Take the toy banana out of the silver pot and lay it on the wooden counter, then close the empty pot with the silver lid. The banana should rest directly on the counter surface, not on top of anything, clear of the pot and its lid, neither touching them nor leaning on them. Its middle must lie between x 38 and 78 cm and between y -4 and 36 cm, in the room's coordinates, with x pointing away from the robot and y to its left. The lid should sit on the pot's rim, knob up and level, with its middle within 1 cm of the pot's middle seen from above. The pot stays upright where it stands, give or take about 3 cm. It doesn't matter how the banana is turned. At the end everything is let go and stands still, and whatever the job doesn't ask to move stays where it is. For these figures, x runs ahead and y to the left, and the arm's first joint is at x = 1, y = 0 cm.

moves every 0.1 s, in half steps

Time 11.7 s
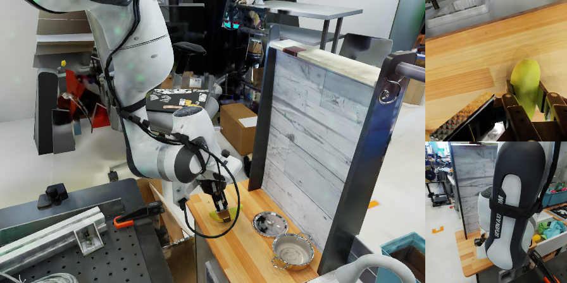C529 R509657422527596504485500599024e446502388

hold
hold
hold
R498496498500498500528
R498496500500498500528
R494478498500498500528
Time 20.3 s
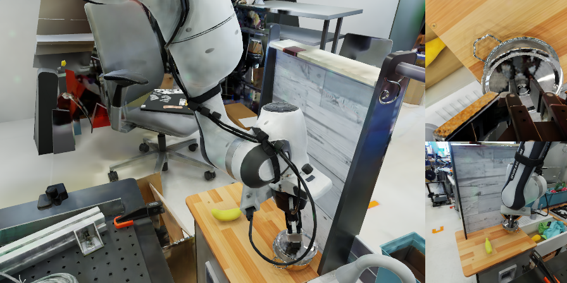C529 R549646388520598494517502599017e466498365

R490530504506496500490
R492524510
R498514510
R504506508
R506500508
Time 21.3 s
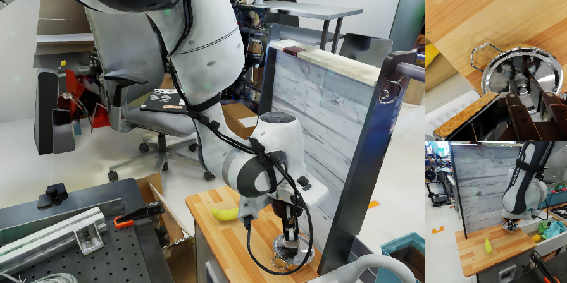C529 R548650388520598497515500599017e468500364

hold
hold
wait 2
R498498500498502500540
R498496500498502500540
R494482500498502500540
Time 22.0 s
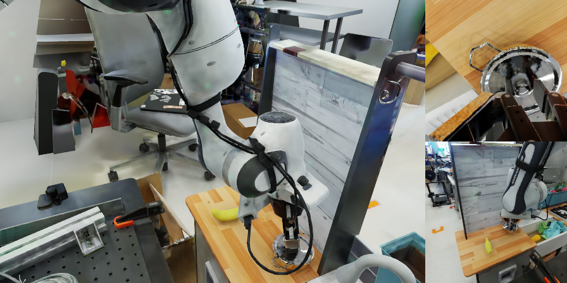C529 R548650389520598497515500599026e468500364

R492468500498502500540
R465434488498502500540
R441402477498502500540
R416390462498502500533
R400390454498502502524
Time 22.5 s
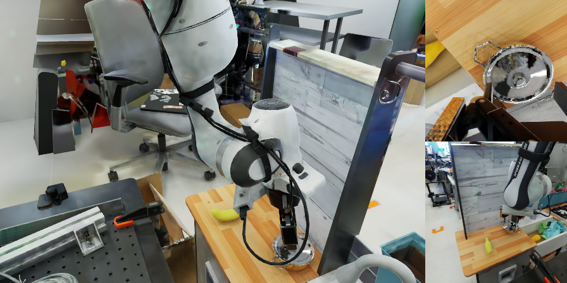C529 R544641388522598498514499599074e465492364

R414416460498502502515
R434442467498502504506
R455464476
R469478481
R477484485
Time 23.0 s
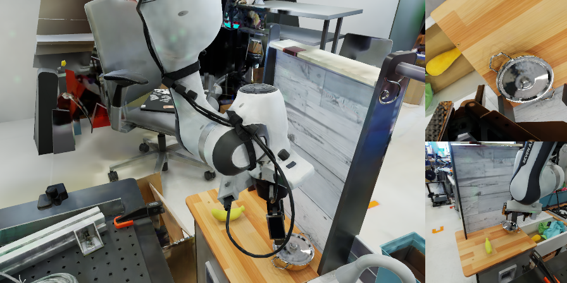C529 R537634385521598498515499599085e460482362

R481484487
R485484489
R490486494
R494490498
R498496500
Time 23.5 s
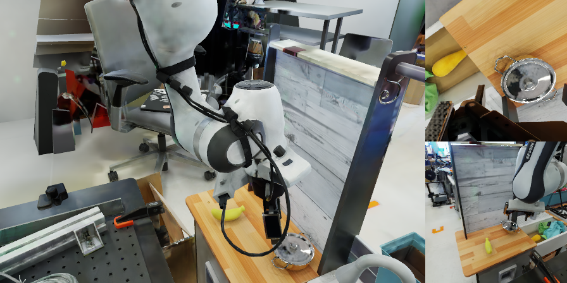C529 R535632384520598497515500599085e459480362

hold
R502504500
R502506500
R502506500
R502506500
R502506500
R502506500
R502506500
R502506500
R502504500
R504504502
R504502502
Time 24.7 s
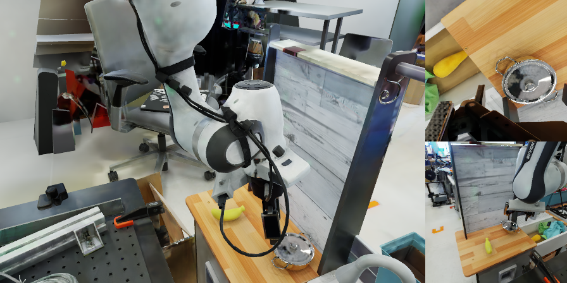C529 R534632383520598497515500599085e458480362

R504502502
R506500502
R506500502
R504500502
hold
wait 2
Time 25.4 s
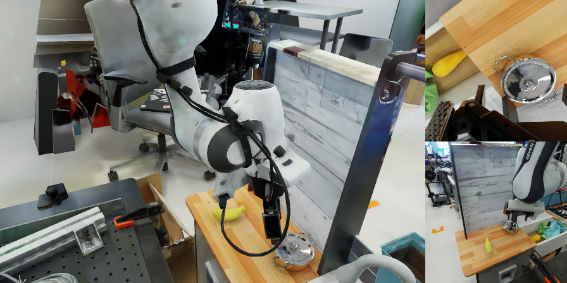C529 R535632384520598497515500599085e459480362

done
